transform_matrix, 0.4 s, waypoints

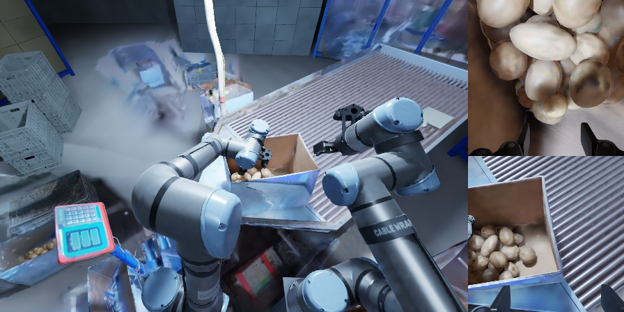R 377 -302 450, 47 2 -88, 2 -100 -1, 88. L 524 -1 172, 12 21 -97, -98 21 -7, 54. Camera -114 15 973, 67 2 -74, 2 -100 -1
right matrix: 0.880 0.024 0.474 0.377 0.015 -1.000 0.023 -0.302 0.475 -0.013 -0.880 0.450; gripper: 0.088
left matrix: -0.186 -0.975 0.119 0.524 -0.956 0.208 0.207 -0.001 -0.227 -0.075 -0.971 0.172; gripper: 0.054

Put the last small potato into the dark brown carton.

left matrix: -0.236 -0.968 0.088 0.528 -0.947 0.249 0.204 0.015 -0.219 -0.036 -0.975 0.122
